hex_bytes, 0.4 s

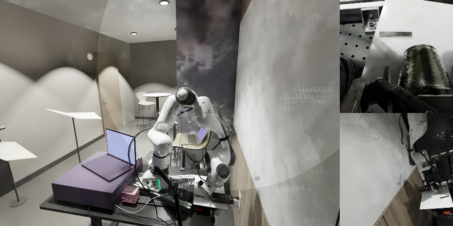R 250 721 969, -4 76 65, 100 4 3, 86. Camera 798, 0 22 98, 100 0 0

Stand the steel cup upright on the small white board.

8077FE7FF8137F1801ACA
